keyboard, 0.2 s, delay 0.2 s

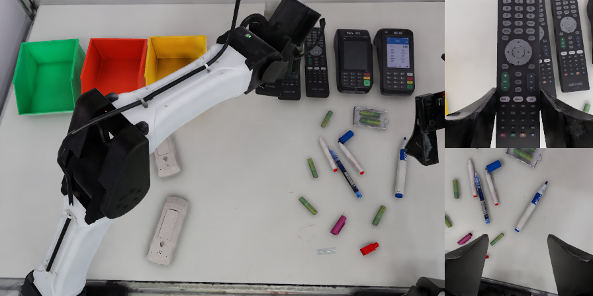R 323 528 250, -14 83 55, 97 0 24, 73. L 82 591 468, 14 65 74, 98 -1 -17, 50. Camera 703, -3 91 42, 100 4 0

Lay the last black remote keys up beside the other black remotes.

L> a3 f11 w7 x14
